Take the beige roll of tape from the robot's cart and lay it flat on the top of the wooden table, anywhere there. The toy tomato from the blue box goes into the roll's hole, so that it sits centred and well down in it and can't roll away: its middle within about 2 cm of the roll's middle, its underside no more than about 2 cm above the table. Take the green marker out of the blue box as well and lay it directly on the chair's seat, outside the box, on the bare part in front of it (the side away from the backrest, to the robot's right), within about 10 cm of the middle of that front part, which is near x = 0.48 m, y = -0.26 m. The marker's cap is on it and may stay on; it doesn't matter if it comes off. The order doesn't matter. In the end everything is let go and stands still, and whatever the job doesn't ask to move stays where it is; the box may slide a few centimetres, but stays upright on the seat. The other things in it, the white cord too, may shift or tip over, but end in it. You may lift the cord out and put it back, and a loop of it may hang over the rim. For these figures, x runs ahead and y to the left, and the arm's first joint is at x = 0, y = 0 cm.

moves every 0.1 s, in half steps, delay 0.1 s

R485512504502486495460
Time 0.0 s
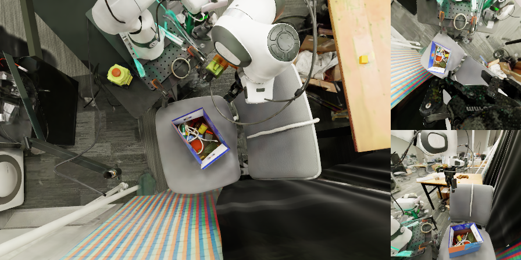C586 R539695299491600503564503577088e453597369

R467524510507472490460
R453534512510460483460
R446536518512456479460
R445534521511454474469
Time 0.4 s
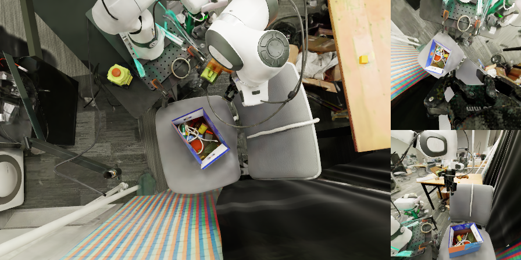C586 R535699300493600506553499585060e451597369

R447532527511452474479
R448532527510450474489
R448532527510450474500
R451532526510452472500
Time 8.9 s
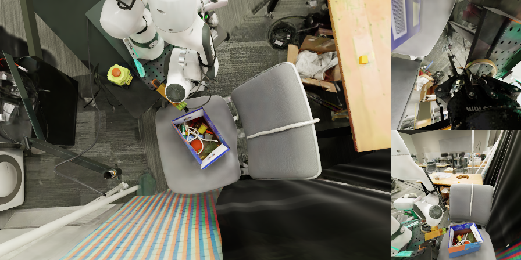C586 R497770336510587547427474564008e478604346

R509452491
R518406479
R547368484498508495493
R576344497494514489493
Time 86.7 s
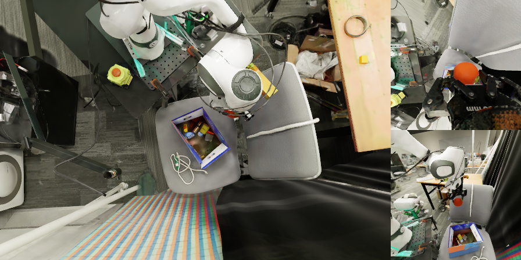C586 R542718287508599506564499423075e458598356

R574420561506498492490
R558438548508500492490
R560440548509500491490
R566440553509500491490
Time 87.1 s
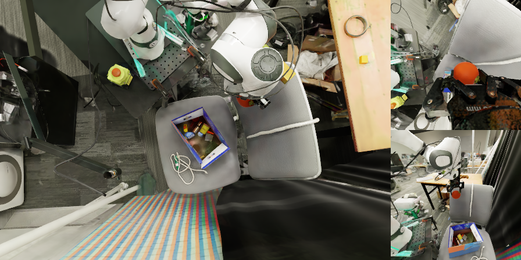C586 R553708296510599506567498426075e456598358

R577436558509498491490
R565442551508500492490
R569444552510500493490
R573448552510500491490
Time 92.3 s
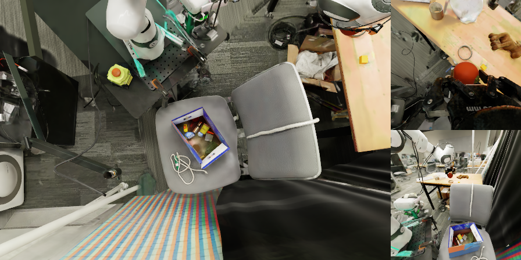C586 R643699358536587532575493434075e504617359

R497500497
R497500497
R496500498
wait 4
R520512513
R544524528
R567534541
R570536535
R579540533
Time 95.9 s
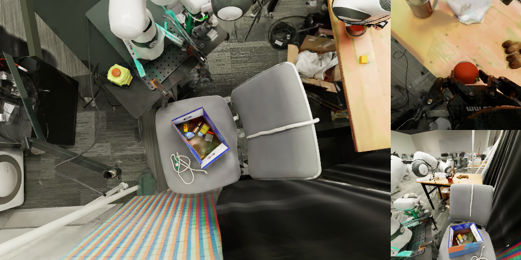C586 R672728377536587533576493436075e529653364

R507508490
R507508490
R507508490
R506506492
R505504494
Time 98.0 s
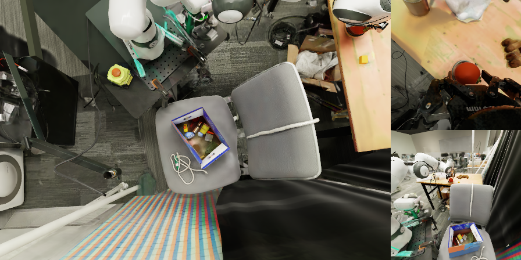C586 R673729376536588532575493435088e530655363

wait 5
R487470490
R474440480
R452416465
R431402458
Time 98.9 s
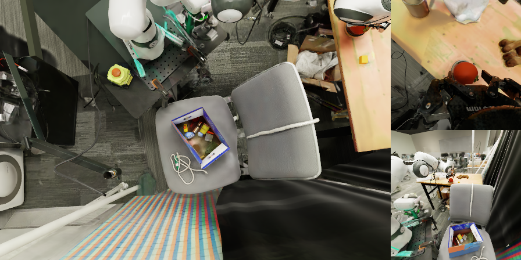C586 R672725374537587532575492434088e529652363

R407404452
R389410450
R377418452
R371422456
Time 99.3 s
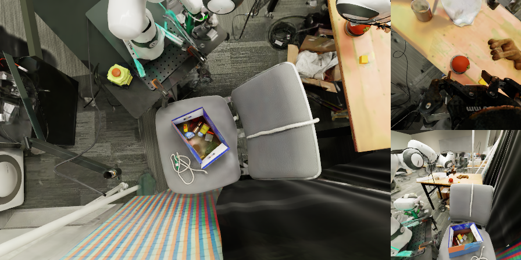C586 R664711366538588530574491434088e521637360

R368424457
R370424458
R399448475
R430470491
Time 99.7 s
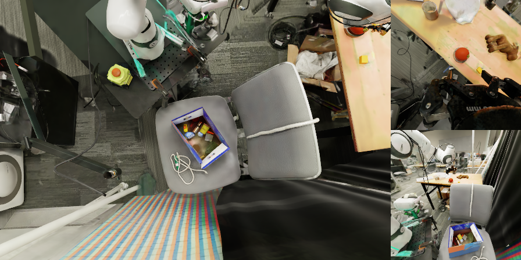C586 R650699357537588530574491434088e510622358

R456492505504496502500
R474504510504496500500
R485508509504496500500
R489504506
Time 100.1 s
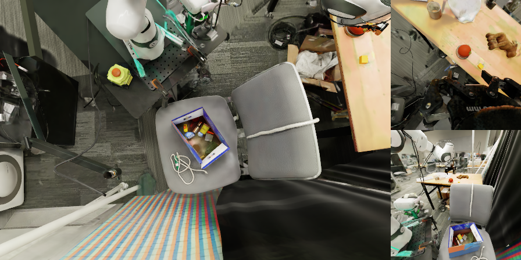C586 R644696357536588530575492434088e504617358

R492498503
R496494500
R499492497
R501496498
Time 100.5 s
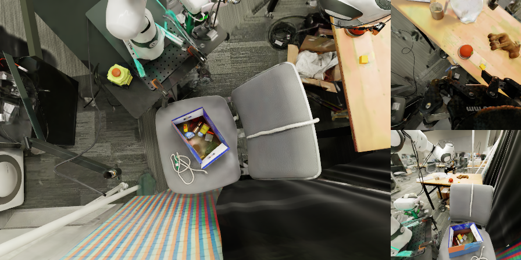C586 R643697357536588532576493435088e503616358

hold
hold
hold
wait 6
R478498486496492500460
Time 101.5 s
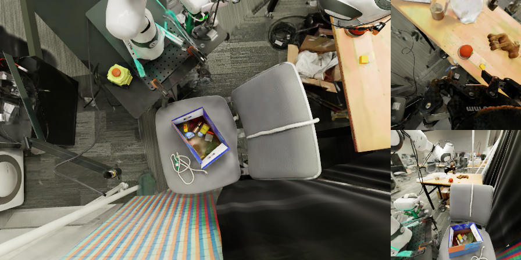C586 R642696357536588532576493435088e503616358

R452496470491482500460
R425494456487476501460
R427492461488480503460
R414488462487478505462
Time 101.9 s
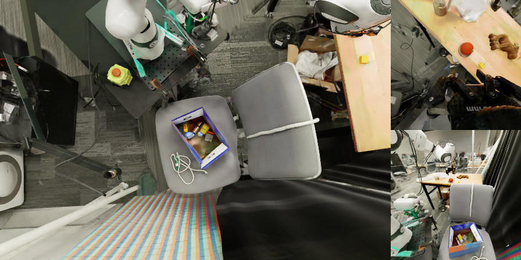C586 R639697353535588531580489441060e501614357

R406488460484474506472
R396490454482470507482
R410492460484476506492
R407492459484476506500
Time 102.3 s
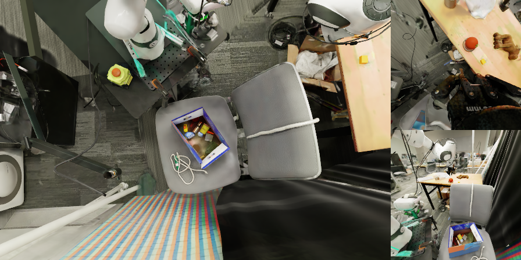C586 R629695348532590530586486451026e494610357

R402494454482474505500
R394494448480472506500
R409494458484478506500
R408494455484476506500
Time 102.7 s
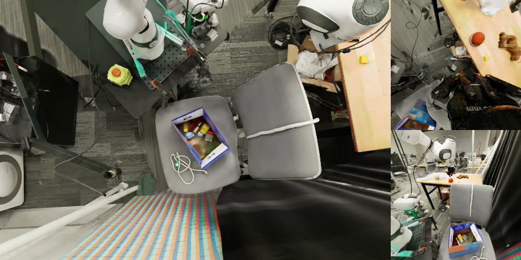C586 R619694342529592528591483463026e488606357

R405494453482474507500
R397496446482470507500
R417496456486478507500
R416498454486476507500
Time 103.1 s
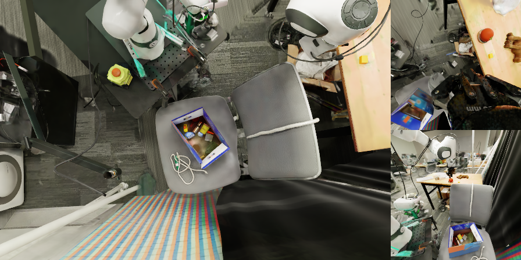C586 R608694336525594525595481476026e481603357

R411500449484472506500
R404502444484468506500
R398504439484466506500
R396504438484464506500
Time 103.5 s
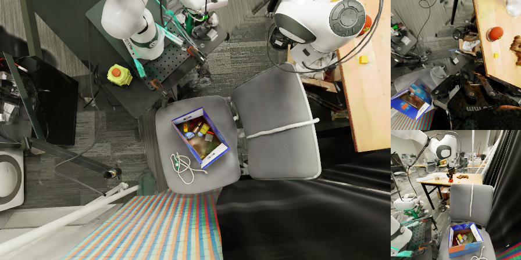C586 R598695329522595522598480491026e476601358

R402506441485466504500
R403508442485464504500
R402510441487462505500
R409510444486464507500
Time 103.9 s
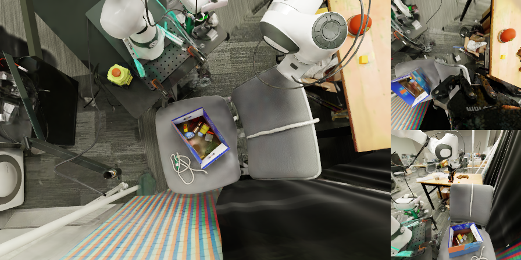C586 R587697321518596520597480509026e470600358

R410512442488464508500
R410514441489462506500
R419512446489464506500
R416516443489464506500
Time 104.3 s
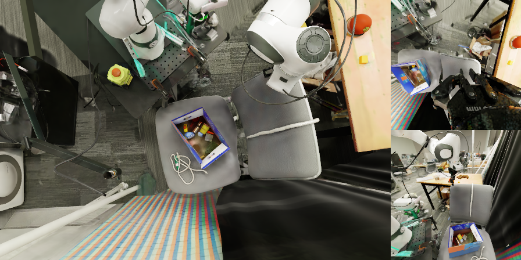C586 R576699313514597518594481528026e467599358

R414518442489460506500
R422516448490464507500
R420518445492464508500
R417520441490460507500
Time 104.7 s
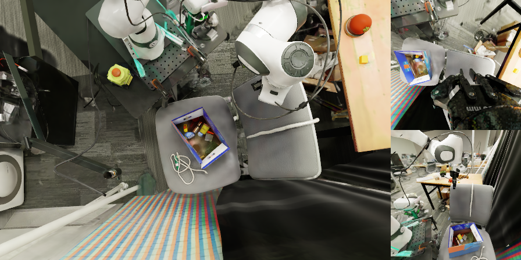C586 R567703306511598516588483545026e464599357

R425516447492466508500
R422518444492464508500
R421518441490460507500
R428514446490464507500
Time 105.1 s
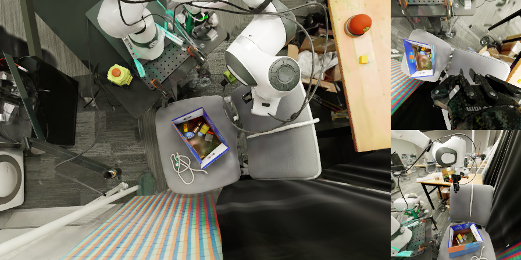C586 R558707298507599515578485561026e464599356

R427518443490464507500
R424520440491462505500
R431518443491466505500
R429522438491464505500
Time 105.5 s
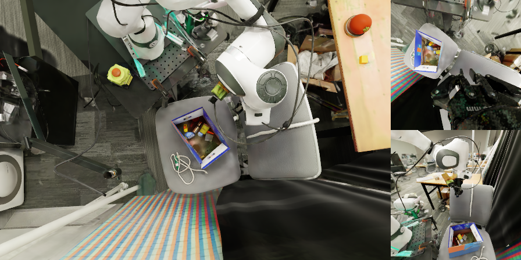C586 R549710292504599514567487573026e463599356

R429528433489462504500
R437528435489464504500
R434534431489464504500
R434538427489462504500
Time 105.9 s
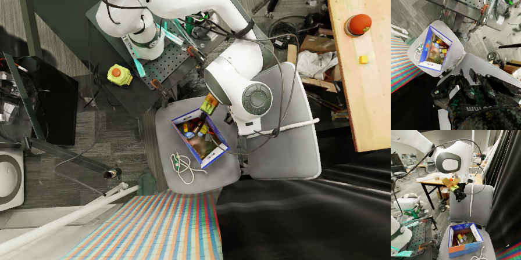C586 R539714285501599512551489585026e462599354

R438538429489464506500
R435540425489464506500
R436542423489464504500
R437542424489464504500
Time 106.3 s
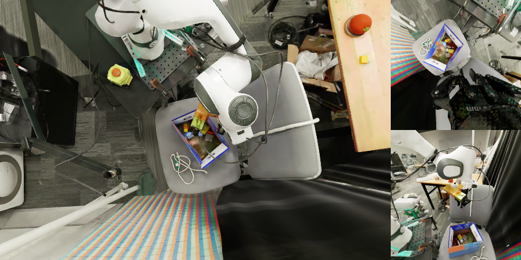C586 R531719278499600510537491592026e463599352

R434546422489464504500
R434548422489464504500
R434550422489462506500
R435554421489462506500
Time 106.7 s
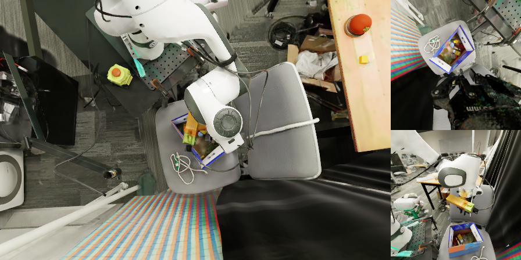C586 R522727268498600507518494598026e465600348

R435556419490464507500
R435556419491464505500
R450542434493472506500
R453544433494474504500
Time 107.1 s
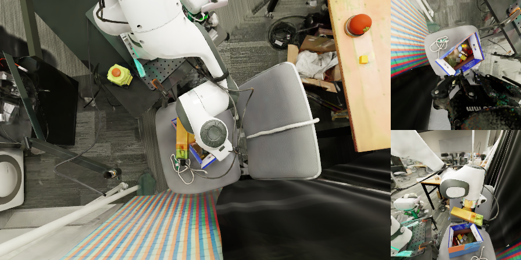C586 R513735259497600503501497600026e468602343

R457544430492472503500
R453550422492470503500
R463542431495478502500
R462546428495478502500
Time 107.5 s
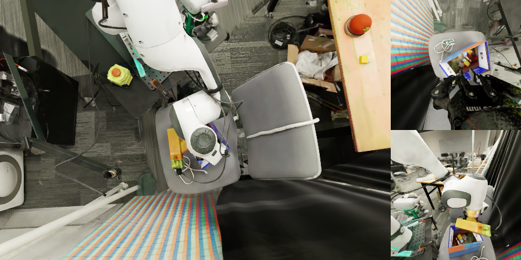C586 R506742253496600501487499599026e471605338

R463548425495474502500
R460554419495470502500
R469546432496478500500
R471552432496478500500
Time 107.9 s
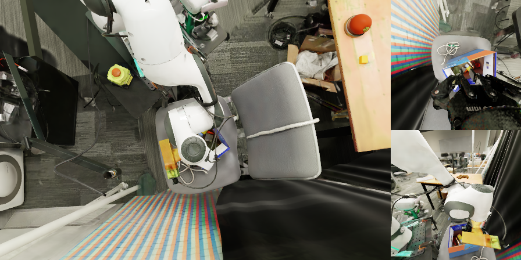C586 R499749246496600499475500597026e473608332

R474560431496478500500
R473568429495474498500
R479556438496480498500
R481566439496482498500
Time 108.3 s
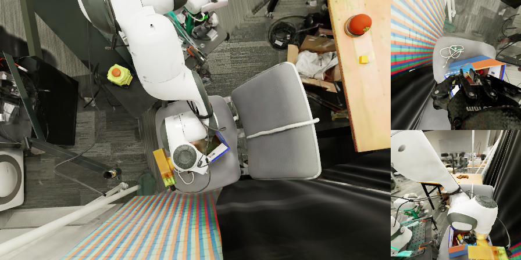C586 R494757239497600497464501593026e475613325

R486572439495484498500
R486582437495482498500
R490568448496486498500
R494574449497488497500
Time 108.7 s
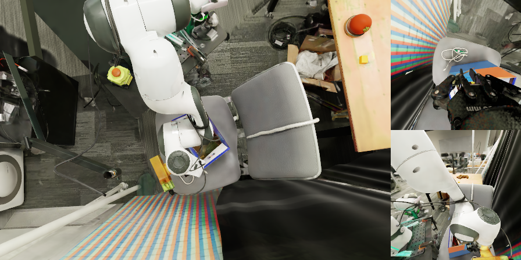C586 R490766235498600496458503591026e476618318

R500580452495490496500
R500590450496490494500
R500574456495492496500
R500580456495494496500
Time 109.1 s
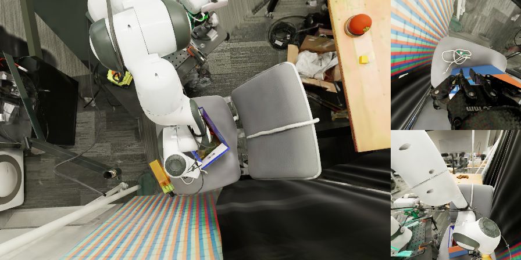C586 R489778231500600496453504588026e476627309

R504584456496494494500
R506588457496494494500
R505576459498494495500
R503572460497494497500
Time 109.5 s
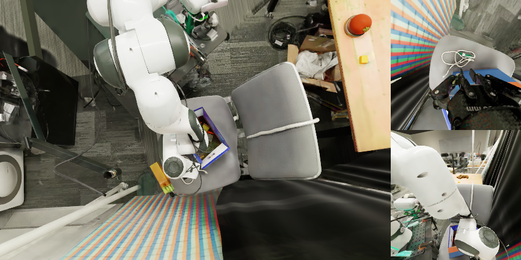C586 R488789229502600495451505587026e475635302

R504562460495496496500
R505554463495496496500
R506548466495496496500
R505540469497496497500
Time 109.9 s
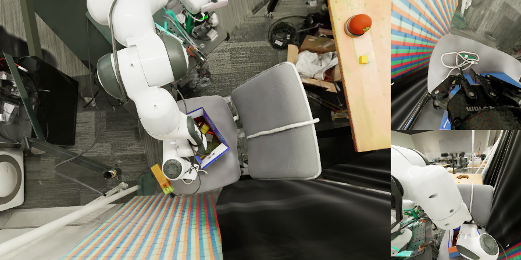C586 R488798227504600495450506586026e473642297

R504534471497496497500
R504530471
R503528473496496498500
R505526474496496498500
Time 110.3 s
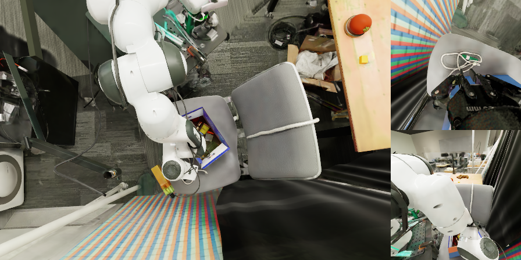C586 R488802226505600496449506586026e473646295

R504526476496496498500
R504522476
R503516477
R503510479
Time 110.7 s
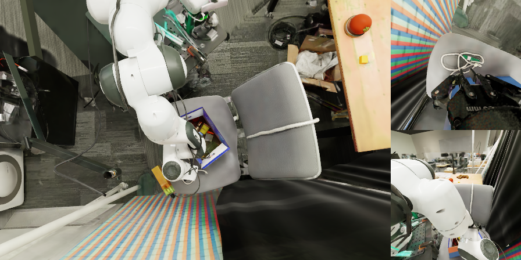C586 R488805225505600496449507586026e472649294

R503508479
R502506481
R502506481
R500506485
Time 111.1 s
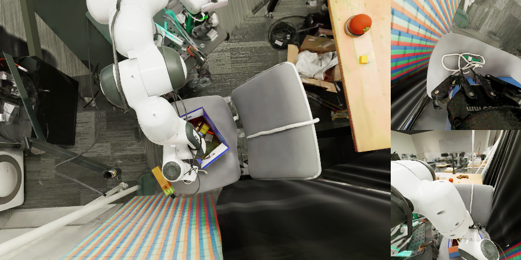C586 R488805224506600495448507585026e472649293

R500506489
R501504494
hold
hold
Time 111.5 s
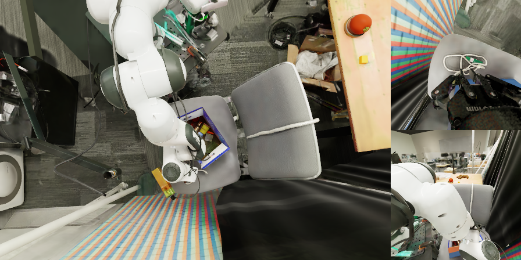C586 R488806222506600494448508585026e472651293

hold
hold
hold
hold
hold
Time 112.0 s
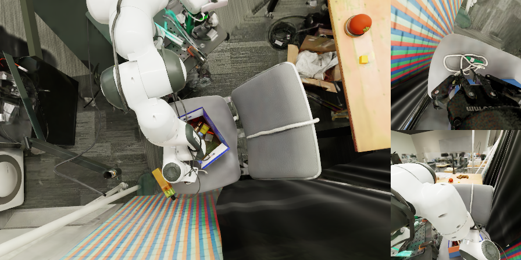C586 R488806222506600494447508585026e472651293

hold
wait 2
R497524497498502490500
R497548492497500483500
R495550491497500483500
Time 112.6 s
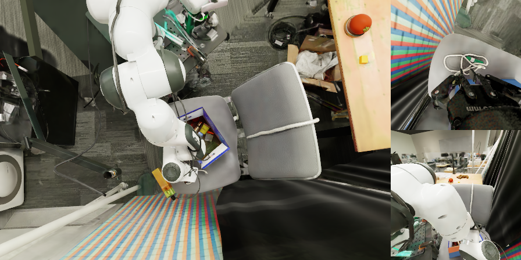C586 R489807222506600494448509585026e471651292

R492562488498500484500
R498560484498498486500
R507556484498498486500
R511552485498498490500
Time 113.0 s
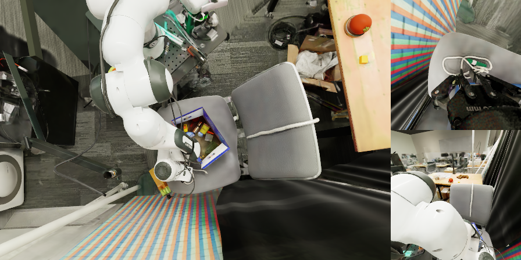C586 R487814221515599493449514585026e462658288

R512546488499498493500
R511540490
R512530492
R510526491
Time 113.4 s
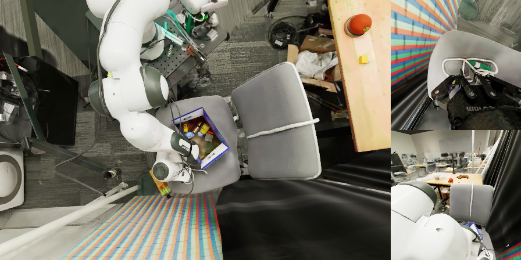C586 R488819220519598493450516585026e459664287

R510526493
R507528494
R508530497
R508528497
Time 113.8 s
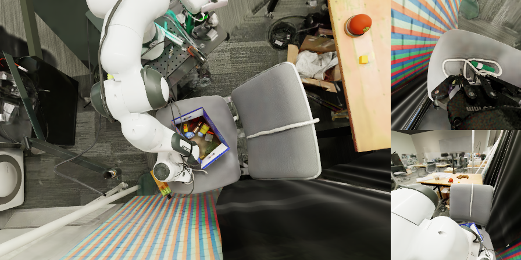C586 R488822220519598492450516585026e459666286

R506522496
R505516498
R505512498
R504510500
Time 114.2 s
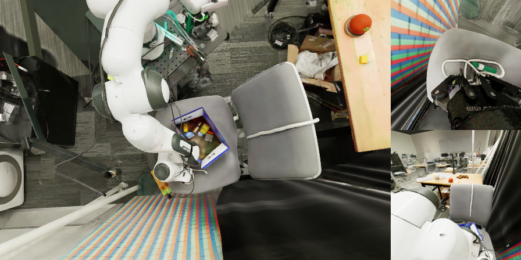C586 R489824219519598492450517585026e459668286

R504510500
R504510500
R503508499
R503504499
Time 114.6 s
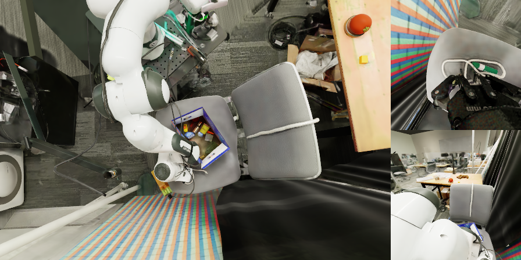C586 R489824219520598492449517585026e459669286

hold
hold
hold
hold
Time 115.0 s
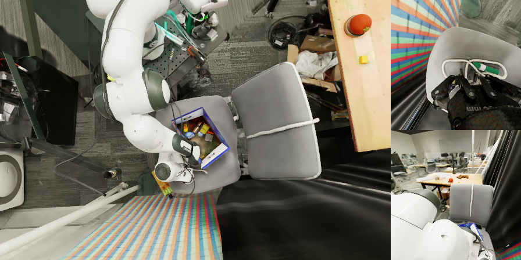C586 R490825219520598492449517584026e459670286

hold
R497498501
R496498500
R497498501
R497498501
R497498501500500500474
R497498501500500500474
R497498503500500500477
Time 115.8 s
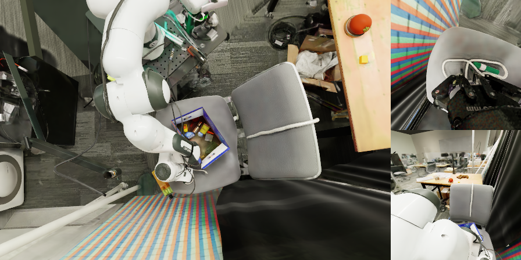C586 R490825219520598492449517584018e459670286

R497498503500500500487
R497498503500500500494
R497498503500500500495
R497498503500500500495
R498498504
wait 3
